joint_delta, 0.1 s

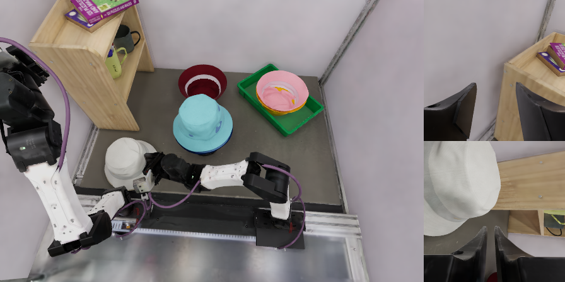R joints 78 108 63 29 4 -72, 165 220 168, 27 92 -28, 38 17 91, 9. L joints 20 56 99 -30 -21 -1, 216 451 570, 73 66 19, 66 -75 9, 50. Camera -164 -47 958, 47 3 -88, 7 -100 0

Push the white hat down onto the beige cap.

R501534724206519689494 L500500500500500500501
